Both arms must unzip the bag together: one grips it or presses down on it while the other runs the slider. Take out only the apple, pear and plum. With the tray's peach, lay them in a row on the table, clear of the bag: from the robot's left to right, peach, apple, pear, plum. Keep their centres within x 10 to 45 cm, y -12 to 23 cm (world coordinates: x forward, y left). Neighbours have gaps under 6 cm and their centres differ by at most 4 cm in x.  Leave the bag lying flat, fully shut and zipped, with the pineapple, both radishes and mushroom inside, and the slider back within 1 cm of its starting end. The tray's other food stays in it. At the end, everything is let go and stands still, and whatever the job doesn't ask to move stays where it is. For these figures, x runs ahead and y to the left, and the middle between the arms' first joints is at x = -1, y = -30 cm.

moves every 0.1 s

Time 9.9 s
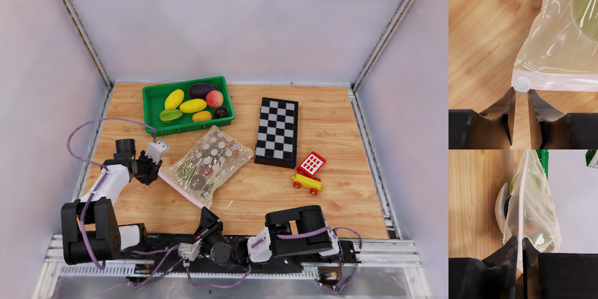C560 R480721323433517572498402521004 L436731359533583544579501439014

R501503500
R501503500
R501503500
R501503500
R501503500
R501503500
R501503500
R501503500
R501503500
R501503500
R501502500
R501502500 L507499495
R501502500 L514498490
R501502500 L524498481
R501502500 L531498476
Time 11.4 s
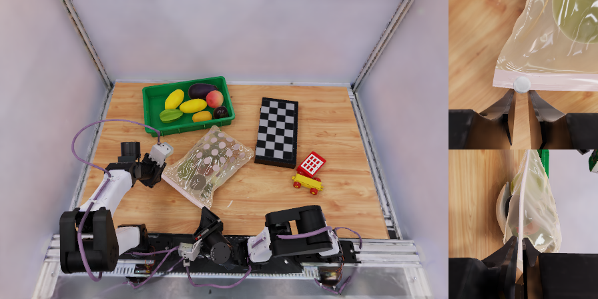C560 R480721324433517572498402521004 L440730356533583545579502438014

L527499478
L527499476
L528500475498497499490
L525500477497497499490
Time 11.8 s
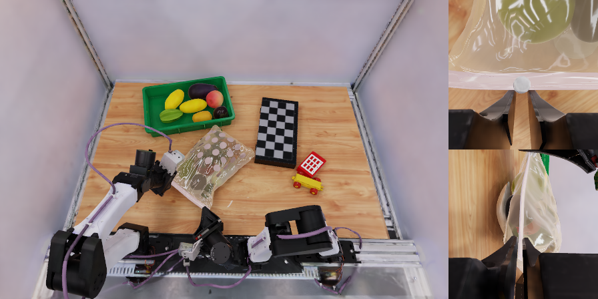C560 R480721324434517573499402522004 L450729348534582545577503436014

L526500476497497499490
L527500475497496499490
L524501477497495499490
L525501476498495499490
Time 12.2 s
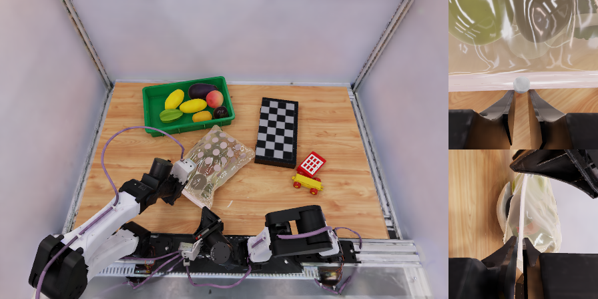C560 R480721324434517573499402521004 L460728341536582544575502434014

L522500479498493499490
L522500480498493500490
L513500487498493500490
L509500491498493500490
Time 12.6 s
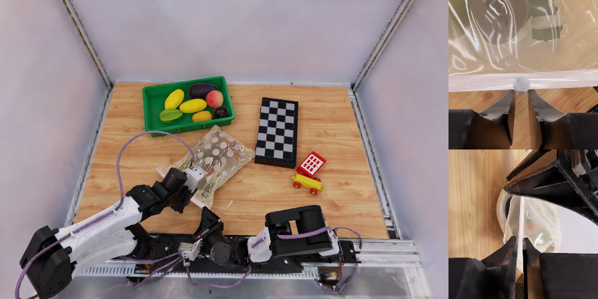C560 R480721324434517573498402521005 L467728334537582543575501434014

L507500493498493500490
L509500492499494501490
L508500493499494501490
L506499495499494501490
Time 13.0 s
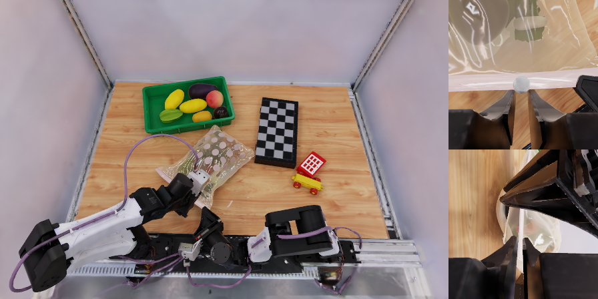C560 R480722324433517573497402521005 L471728331537582543576500435014

L504499497499494502490
L504499497498495502490
L504499497498495502490
L504499497499495502490
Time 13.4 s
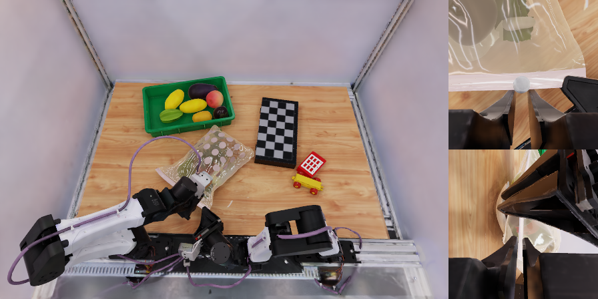C560 R480722324433517573497402521004 L473728329537582543576499435014

L502499499499495502490
L499499501499495502490
L497499502499495502490
L497499503499495502490
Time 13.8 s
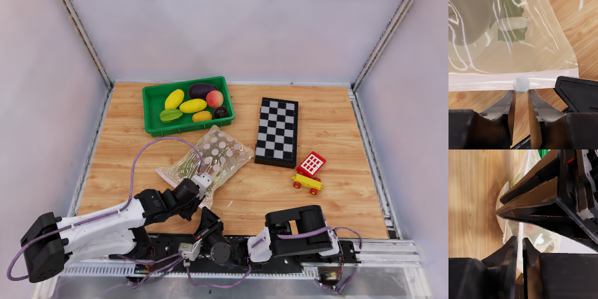C560 R480722324433517572497402521004 L474728328537582543576499435014

L497499503499495502490
L497499503499495502490
L497499503499496502490
L497499503500497502490
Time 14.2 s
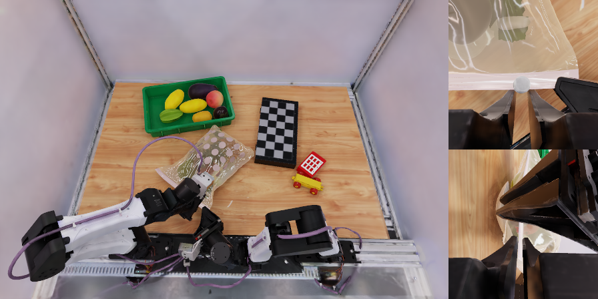C560 R480721324433517572497402521004 L474728328536583542577499437014

L497499502
L498499502
L498499502
L498499502
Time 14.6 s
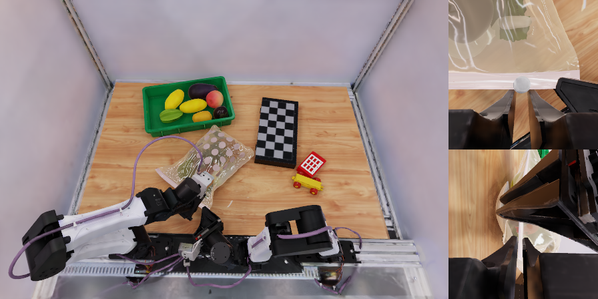C560 R480721324433517573497402521004 L474728328535583543578499438014

L498499502
L498499502
L499500502
L499499501
L499499501501500500514
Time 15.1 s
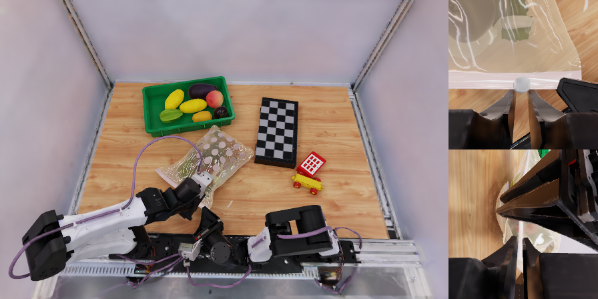C560 R480721324433517573497402521004 L474728329534583543579499438014

L500499501501500500513
L500499500501501500512
L501503496
L500505495498502500500
